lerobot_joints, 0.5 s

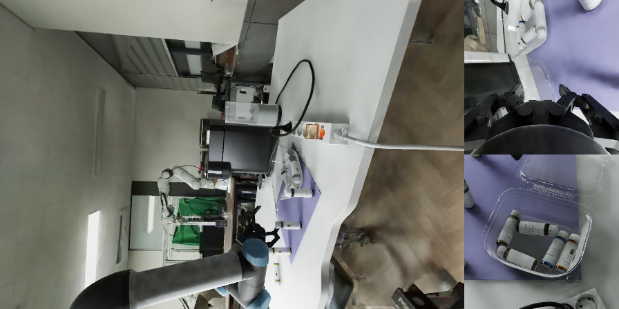R joints -172 -50 124 -205 -121 121, 590 87 59, 63 -44 -64, -52 37 -77, 85. Camera -27 -500 283, 87 48 -9, -6 -8 -99
{"j1.pos": -172.2, "j2.pos": -49.7, "j3.pos": 123.8, "j4.pos": -205.4, "j5.pos": -121.3, "j6.pos": 120.9, "grip.pos": 100}

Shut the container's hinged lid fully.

{"j1.pos": -173.3, "j2.pos": -49.2, "j3.pos": 121.7, "j4.pos": -206.1, "j5.pos": -120.3, "j6.pos": 117.8, "grip.pos": 100}
